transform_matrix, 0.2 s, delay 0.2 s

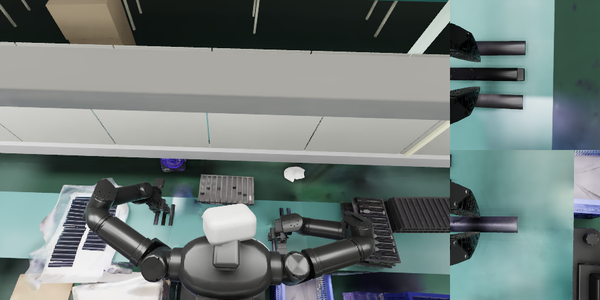R 190 -272 42, 0 -3 -100, -2 100 -3, 19. L 319 372 45, -1 0 -100, 0 -100 0, 34. Camera -83 7 1436, 52 1 -85, 3 -100 1
right matrix: -1.000 -0.025 -0.003 0.190 -0.025 0.999 -0.032 -0.272 0.004 -0.032 -0.999 0.042; gripper: 0.019
left matrix: 1.000 -0.001 -0.005 0.319 -0.001 -1.000 0.003 0.372 -0.005 -0.003 -1.000 0.045; gripper: 0.034

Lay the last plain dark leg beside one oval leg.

right matrix: -1.000 -0.009 -0.001 0.298 -0.009 1.000 -0.015 -0.296 0.001 -0.015 -1.000 0.037; gripper: 0.008
left matrix: 1.000 -0.001 -0.006 0.319 -0.001 -1.000 0.003 0.372 -0.006 -0.003 -1.000 0.045
